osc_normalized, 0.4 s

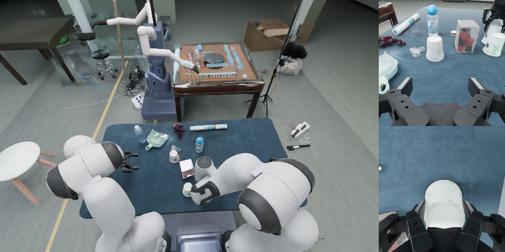R 290 -37 65, -1 0 -100, -100 -8 1, 58. L 428 376 132, 26 -84 -47, -96 -29 0, 85. Camera -67 17 1117, 63 2 -78, 1 -100 -2

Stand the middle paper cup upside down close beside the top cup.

[0.001, 0.000, -0.001, 0.000, 0.000, 0.000, -0.36, 0.000, 0.000, 0.000, 0.000, 0.000, 0.000, -0.99]
